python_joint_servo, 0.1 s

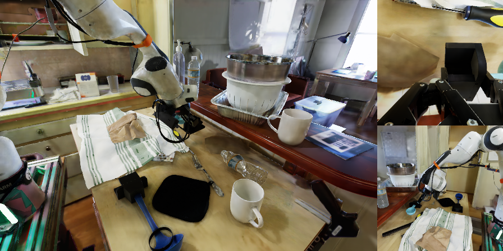R joints -4 18 16 -127 64 177 -67, 638 78 99, 51 22 -83, -25 96 11, 46. Camera 291 -580 483, 40 79 -47, 90 -44 3
arm.servo_j([-0.064, 0.319, 0.273, -2.225, 1.117, 3.091, -1.168])
arm.gripper.move(0.046)

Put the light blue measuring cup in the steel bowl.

arm.servo_j([-0.024, 0.024, 0.187, -2.435, 0.866, 2.971, -0.905])
arm.gripper.move(0.006)
